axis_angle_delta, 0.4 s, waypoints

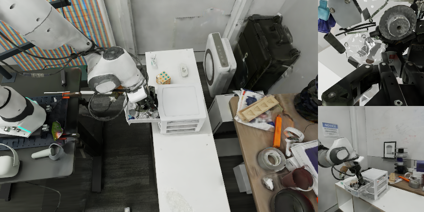R 584 -11 434, 33 -14 -93, 51 86 5, 17. Camera 593 -421 1263, 3 45 -89, 100 -6 0

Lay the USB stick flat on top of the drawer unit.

position: -1.0 -1.8 9.1; rotation: 0.53 0.84 -0.13 0.9; gripper: 0.0
